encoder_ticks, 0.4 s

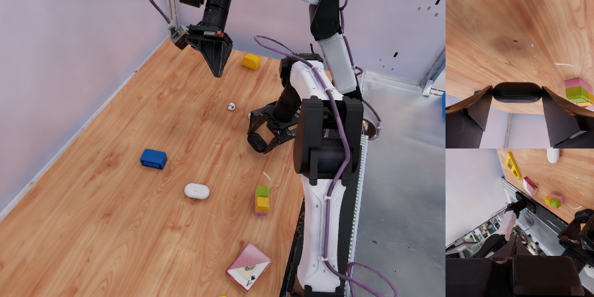R joints 14 121 129 -85 -53 27, 349 -70 272, -6 80 -60, -15 -60 -79, 0. L joints -70 136 121 -76 -14 54, 218 -79 69, 22 11 -97, -82 55 -12, 68. Camera 128 441 700, 22 -57 -79, -93 -37 0
2207,3428,3518,1080,1448,2358,0,1256,3598,3426,1184,1884,2657,68

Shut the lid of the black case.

2206,3427,3518,1091,1447,2362,0,1247,3645,3391,1206,1957,2600,53
